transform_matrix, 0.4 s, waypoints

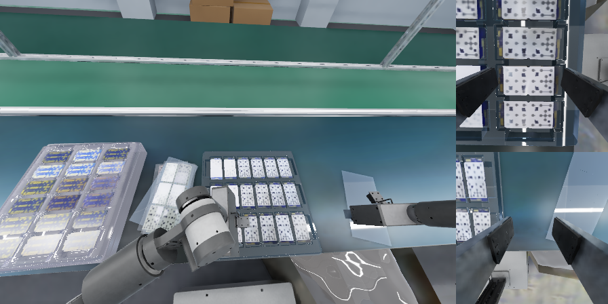R 397 -332 115, 25 -1 -97, -1 -100 0, 48. L 389 20 41, 1 -34 -94, -100 1 -2, 81. Camera 284 90 620, 55 -9 -83, -6 -100 7
right matrix: 0.967 -0.015 0.255 0.397 -0.013 -1.000 -0.008 -0.332 0.255 0.005 -0.967 0.115; gripper: 0.048
left matrix: -0.018 -1.000 0.013 0.389 -0.940 0.012 -0.340 0.020 0.339 -0.018 -0.940 0.041; gripper: 0.081

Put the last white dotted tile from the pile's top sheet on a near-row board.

right matrix: 0.967 -0.016 0.255 0.397 -0.014 -1.000 -0.008 -0.332 0.255 0.004 -0.967 0.115; gripper: 0.049
left matrix: 0.005 -1.000 -0.006 0.399 -0.953 -0.003 -0.302 0.131 0.302 0.007 -0.953 0.082; gripper: 0.080
